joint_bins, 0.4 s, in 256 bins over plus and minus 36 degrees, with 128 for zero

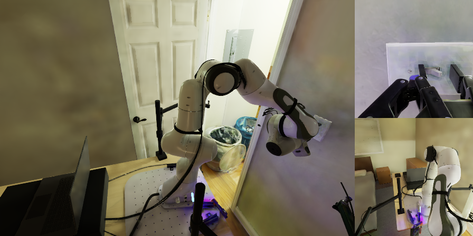R joints 59 6 -70 -135 149 127 -63, -680 55 253, -98 -22 -1, -1 0 100, 35. Camera 206 543 759, -23 -82 -53, -96 27 0

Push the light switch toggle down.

129 129 127 128 129 128 129 107
